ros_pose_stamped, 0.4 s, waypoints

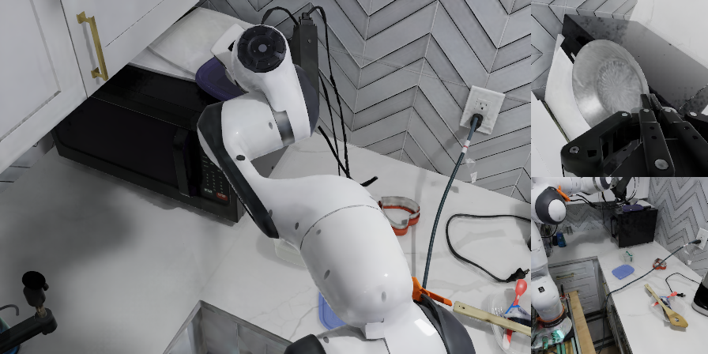R 634 395 423, 65 24 -73, -67 -27 -69, 5. Camera -217 76 1113, 65 24 -72, 34 -94 0
pose: {position: {x: 0.6336, y: 0.3946, z: 0.4225}, orientation: {x: -0.767, y: 0.524, z: -0.214, w: 0.302}}
gripper: {position: 0.0050}

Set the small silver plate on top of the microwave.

pose: {position: {x: 0.6937, y: 0.4583, z: 0.4074}, orientation: {x: -0.781, y: 0.498, z: -0.204, w: 0.316}}
gripper: {position: 0.0000}
